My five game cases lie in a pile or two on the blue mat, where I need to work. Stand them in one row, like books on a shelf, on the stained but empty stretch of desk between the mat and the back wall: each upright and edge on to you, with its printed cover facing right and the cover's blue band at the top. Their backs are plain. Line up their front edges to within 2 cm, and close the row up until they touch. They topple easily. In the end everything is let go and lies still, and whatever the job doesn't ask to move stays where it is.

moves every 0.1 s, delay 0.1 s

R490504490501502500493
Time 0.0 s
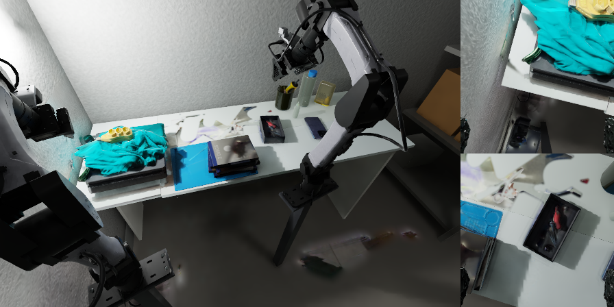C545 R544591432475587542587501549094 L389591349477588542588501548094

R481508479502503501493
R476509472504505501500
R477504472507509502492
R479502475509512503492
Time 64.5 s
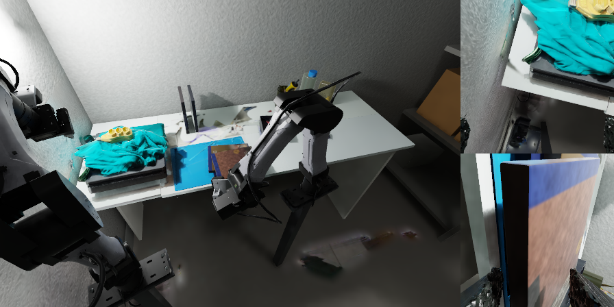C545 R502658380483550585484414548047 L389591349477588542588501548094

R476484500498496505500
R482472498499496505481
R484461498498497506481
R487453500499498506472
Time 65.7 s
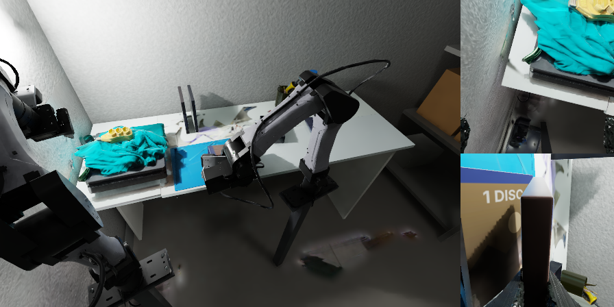C545 R495635383479548585498413549014 L389591349477588542588501548094

R494460513503511532490
R493467519503510533490
R491471523503510534490
R489475524503509536490
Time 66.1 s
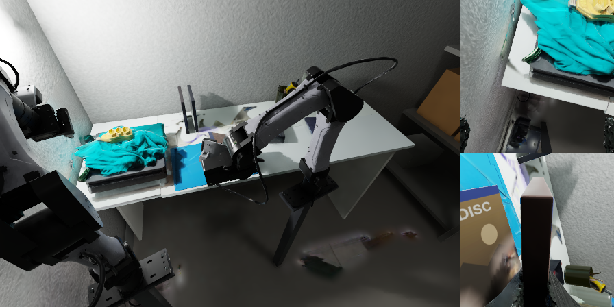C545 R494627387478541589524414545014 L389591349477588542588501548094

R488480524504508537490
R486482523504507537490
R484480523504507538490
R482478524504507539490
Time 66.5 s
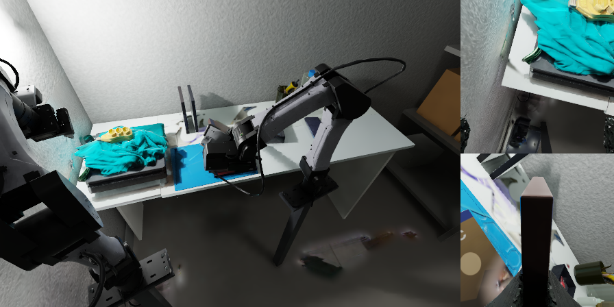C545 R494625396478533592548422539014 L389591349477588542588501548094

R481476525504506540490
R480476526504505540490
R480475527504504541490
R479473528504503543490
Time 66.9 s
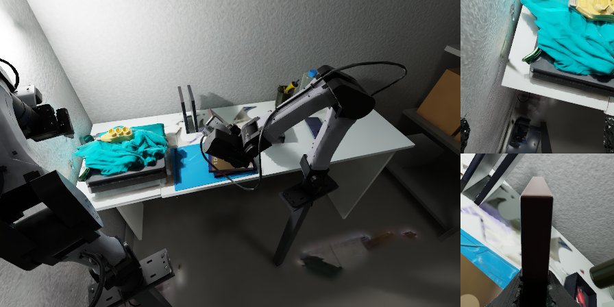C545 R492626405477524594569436533014 L389591349477588542588501548094

R479472529504502544490
R477474529503500544490
R476478528503498543490
R475479528503496542490
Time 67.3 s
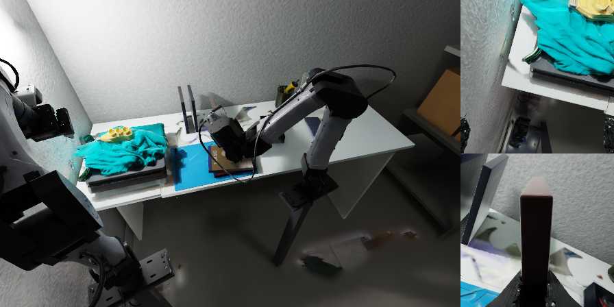C545 R490624416480514597588458524014 L389591349477588542588501548094

R476478528504495542490
R476482531504494537490
R475485534504493532490
R474484529504492527490
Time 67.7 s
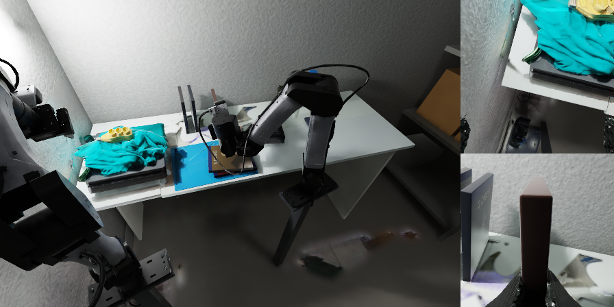C545 R488626427482508598596480519014 L389591349477588542588501548094

R469482529505491524490
R466482530505490522490
R465486533505490519490
R464489534505490517490
